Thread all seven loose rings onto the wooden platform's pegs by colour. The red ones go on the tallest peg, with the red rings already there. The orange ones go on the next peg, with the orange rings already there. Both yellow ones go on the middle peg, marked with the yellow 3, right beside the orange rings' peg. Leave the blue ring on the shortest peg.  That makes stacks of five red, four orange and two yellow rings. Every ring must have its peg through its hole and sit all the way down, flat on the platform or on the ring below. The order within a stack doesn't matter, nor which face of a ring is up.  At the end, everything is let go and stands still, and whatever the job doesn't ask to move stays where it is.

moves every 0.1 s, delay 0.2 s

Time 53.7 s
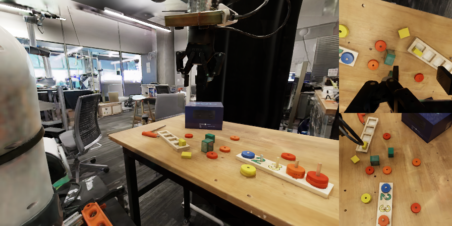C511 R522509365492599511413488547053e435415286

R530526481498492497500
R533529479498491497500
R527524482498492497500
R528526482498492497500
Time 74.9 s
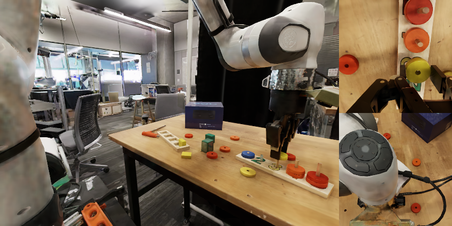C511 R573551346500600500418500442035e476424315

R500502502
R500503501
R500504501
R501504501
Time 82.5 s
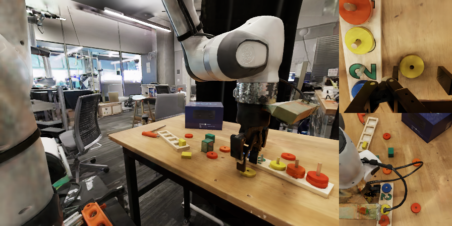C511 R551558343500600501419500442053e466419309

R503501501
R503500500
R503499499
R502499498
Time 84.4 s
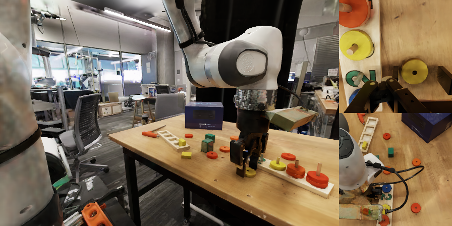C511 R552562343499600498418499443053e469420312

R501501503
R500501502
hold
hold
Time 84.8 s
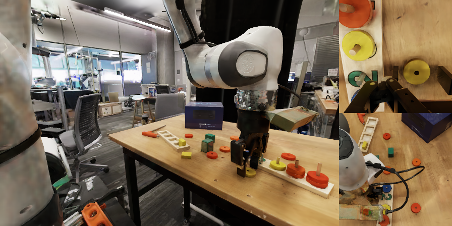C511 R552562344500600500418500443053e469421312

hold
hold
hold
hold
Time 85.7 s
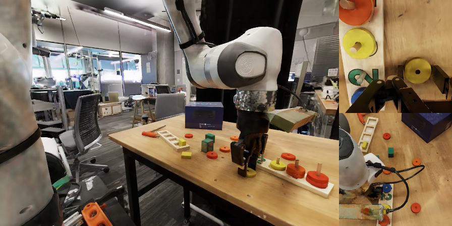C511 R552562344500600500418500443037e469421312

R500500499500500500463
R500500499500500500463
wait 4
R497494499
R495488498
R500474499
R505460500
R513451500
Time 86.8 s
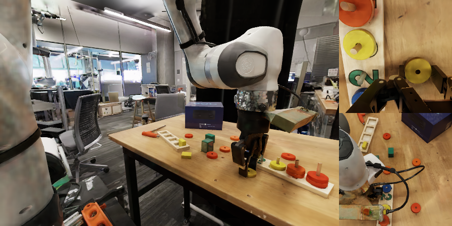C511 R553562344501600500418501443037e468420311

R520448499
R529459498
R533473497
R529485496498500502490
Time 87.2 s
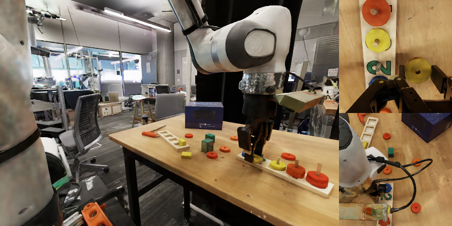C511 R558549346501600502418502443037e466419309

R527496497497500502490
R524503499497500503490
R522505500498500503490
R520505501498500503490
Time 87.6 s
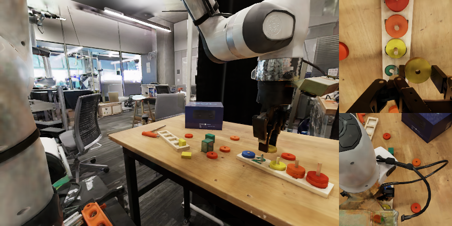C511 R566546345502600502418503443037e468420310

R517503501
R515502501
R510500501
R508501500
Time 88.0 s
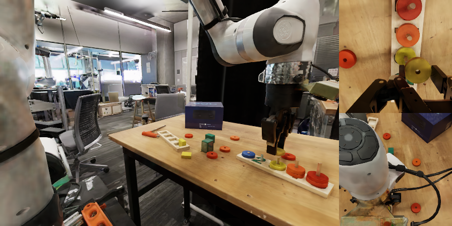C511 R571548345501600501418502443037e472422312

R506503500
R506504500
R505503500
R504502501
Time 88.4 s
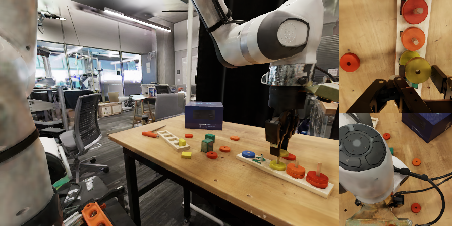C511 R573549345501600501418501443037e474423313

R503500501
R503498501
R503497501
R502497501
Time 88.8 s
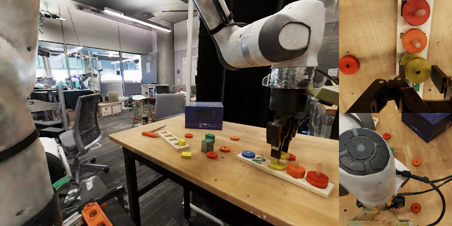C511 R573550345501600500418501443037e475424314

R501498500
hold
hold
hold
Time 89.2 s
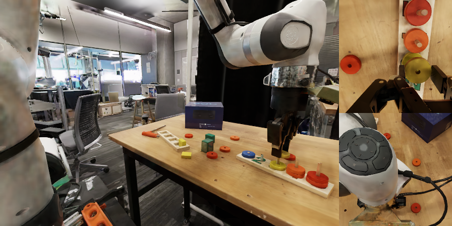C511 R574550345500600500418500443037e475424314

hold
hold
hold
hold
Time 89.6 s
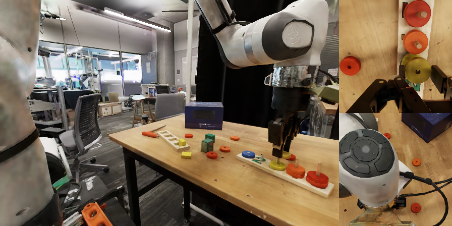C511 R574550345499600500418499443037e476424314

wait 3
R499501502
R498503503
R498504504
R498505504
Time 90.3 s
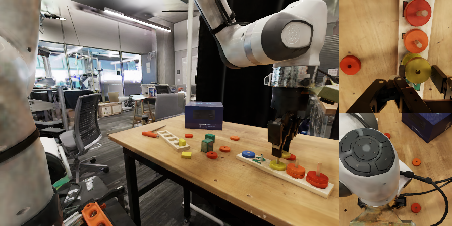C511 R573550346499600500418499443037e476424315

R499505503
R500503502
R501502501
R501501501
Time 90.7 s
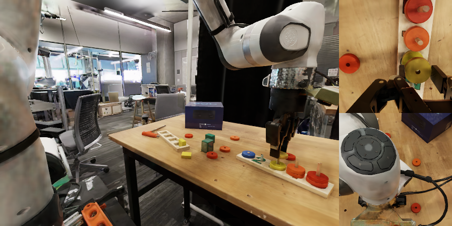C511 R573551346499600500418499442037e476424315

hold
hold
hold
hold
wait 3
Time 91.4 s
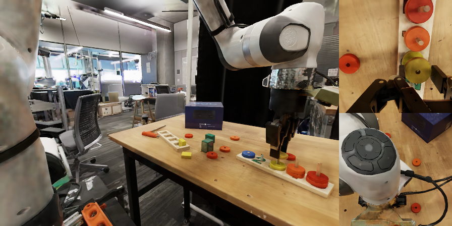C511 R573551346499600500418499442037e476424315

hold
hold
R498502500
R498503500
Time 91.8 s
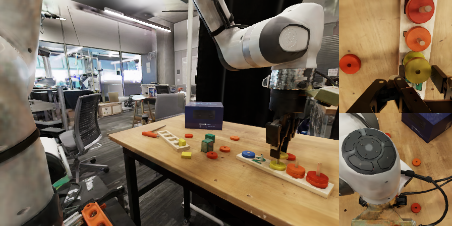C511 R573551347499600500418499443037e476425315

R498503499
R499504499
R499504499
R499505499
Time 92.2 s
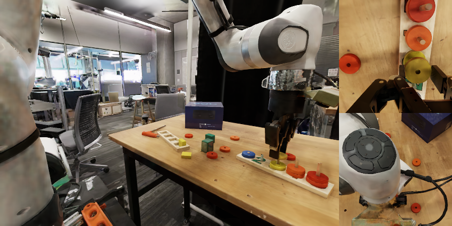C511 R573551347500600500418499443037e476425315

R499505499
R499505499
R499505499
R499505499
R499503499
hold
R500497499
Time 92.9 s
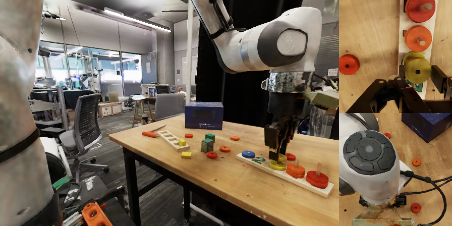C511 R573553347499600500418499443037e477425316

R500496500
R500496500
R500496500
R500496500
R500496500
R500497500
R499498500
hold
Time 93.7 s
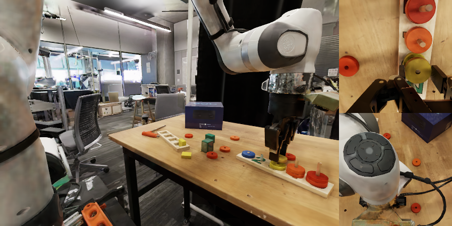C511 R573553347500600500418500443037e477425316

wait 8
R500502500
R501503501
R502505501
R502507500
R502509500
R502510500
R502511501
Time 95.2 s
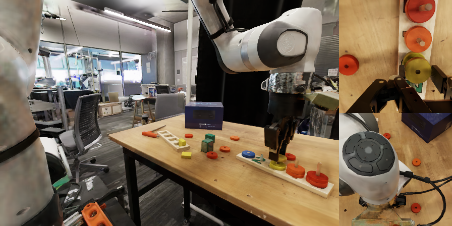C511 R573553347499600500418499443037e477425315

R502512501
R503511501500500499517
R505510501500500499517
R506508502500500498517
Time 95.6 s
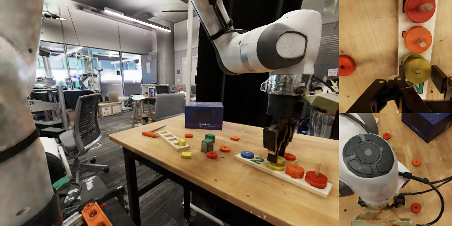C511 R571555346498600500418498443040e477425315

R507507502500500498511
R507507502
R507507502
R506506501
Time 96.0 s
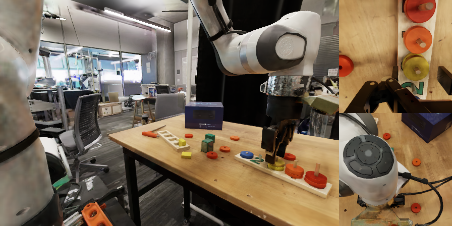C511 R572555346499600500418499443054e477425316

R504505501
R503502501
R502500501
R502498501
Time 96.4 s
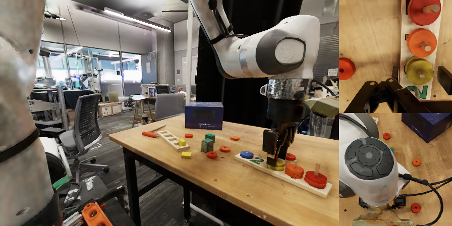C511 R573557346500600499418500443054e478426316

R502498501
R498492503
R493486504
R486482516
R479478527
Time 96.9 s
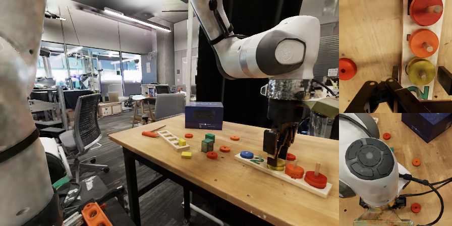C511 R573556347501600500418500442054e477426317

R478480525
R472484527
R468489527498500502500
R464492528498499501500
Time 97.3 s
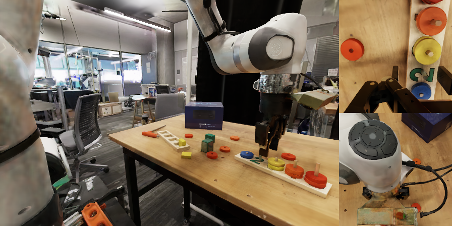C511 R570552356501600502419502441054e475425317

R461494530498498501500
R460495530498498501500
R462495529497498500500
R471495517
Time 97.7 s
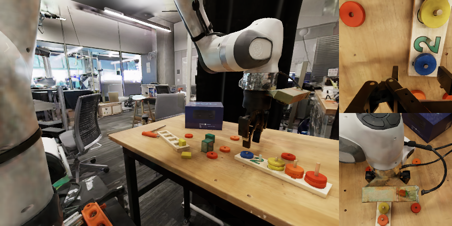C511 R562552368500600502421501439054e473424319

R475499513
R478503510498500500500
R480505509
R482505509498500499500
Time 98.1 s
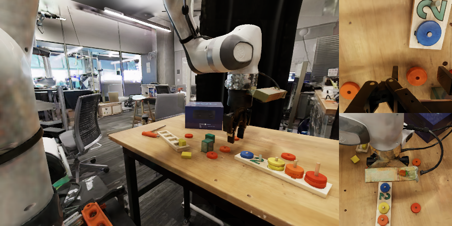C511 R555552376499600502422500437054e471424320

R484505508
R489504504
R492506500
R494508498
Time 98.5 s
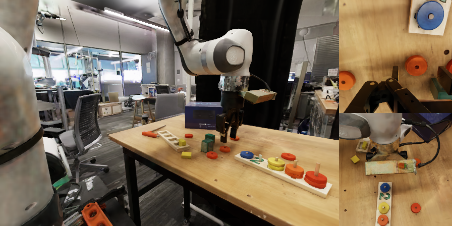C511 R551554380499600502423500436054e470424321

R495510497
R495512498
R495512499
R495511500
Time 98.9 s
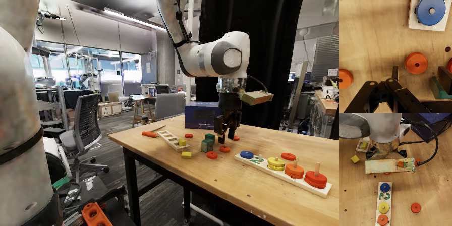C511 R550556380499600502423500436054e470424322

R496507499
R496504498
R497502498
R497501497
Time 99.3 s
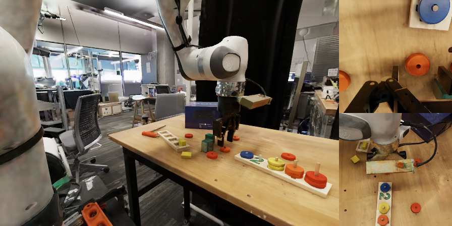C511 R550558381499600501423500436054e471425323

R497501497
R497501497
R497501497
R498500497
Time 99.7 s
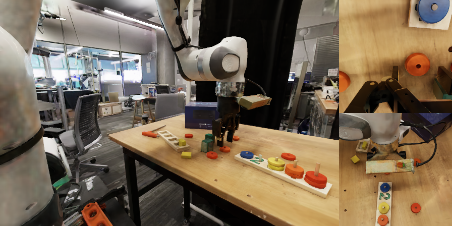C511 R549558381499600501423500437054e471425323

R500499498
R500498498
R501498498
R500498498
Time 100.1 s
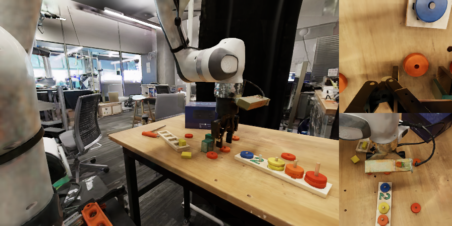C511 R549559381500600500422500437054e471425323

R500498499
R499498500
R499498500
R499498500
hold
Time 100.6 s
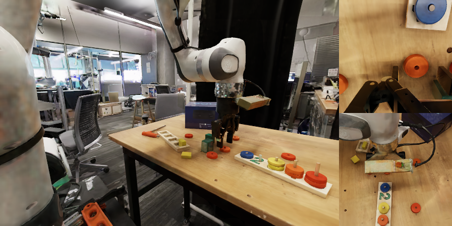C511 R549559380500600500422500437054e471425323

hold
hold
hold
hold
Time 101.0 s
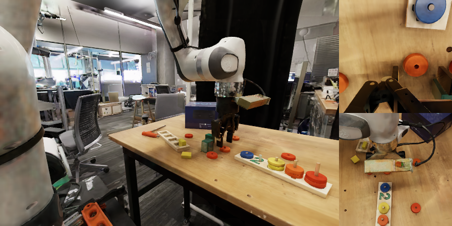C511 R549558380500600500422500437054e471424323

hold
R500503499
R500506499
R500508499
R501511500
R502512501
R503512502
R503511503
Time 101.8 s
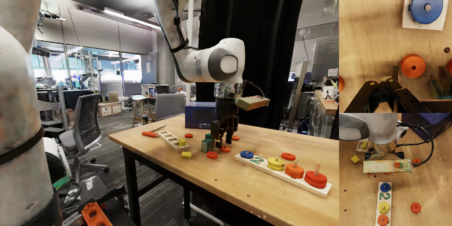C511 R548559379500600499422499437054e471424323

R504510503
R504509504
R504508504
R505507504
